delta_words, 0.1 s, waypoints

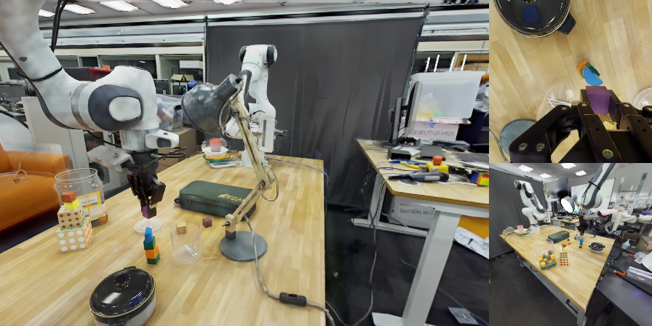R -245 311 569, 0 100 0, -79 0 61, 26. Camera 480, 1 30 95, 100 -2 0

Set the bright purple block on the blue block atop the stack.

R left 5 down 36 near 3 tipaway 0 close 26
